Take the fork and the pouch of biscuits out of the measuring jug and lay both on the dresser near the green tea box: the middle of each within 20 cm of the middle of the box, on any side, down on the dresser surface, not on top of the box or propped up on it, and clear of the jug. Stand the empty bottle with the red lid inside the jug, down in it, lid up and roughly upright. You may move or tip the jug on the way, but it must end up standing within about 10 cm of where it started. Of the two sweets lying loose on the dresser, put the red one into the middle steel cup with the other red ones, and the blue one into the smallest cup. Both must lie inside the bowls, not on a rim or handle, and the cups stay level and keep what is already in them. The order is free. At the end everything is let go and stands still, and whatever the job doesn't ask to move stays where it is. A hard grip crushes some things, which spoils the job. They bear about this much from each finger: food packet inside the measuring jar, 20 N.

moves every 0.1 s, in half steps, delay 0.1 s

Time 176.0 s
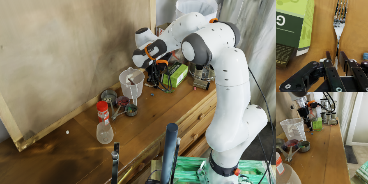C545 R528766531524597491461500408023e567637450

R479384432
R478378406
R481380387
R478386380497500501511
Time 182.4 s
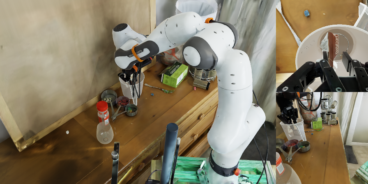C545 R495753522513599505421514441034e563634443

R510532506
R508528505
R508526505
R510526504
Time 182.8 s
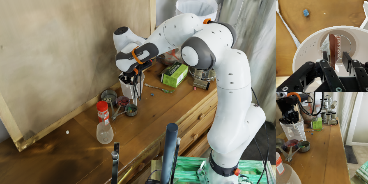C545 R496757522513599505421514441034e562635444

R510526504
R508524503
R508518503
R505512503
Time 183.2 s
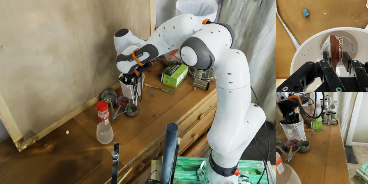C545 R496759522513599505421514441034e562636445

R504510500
R504510500
R504510500
R506508499
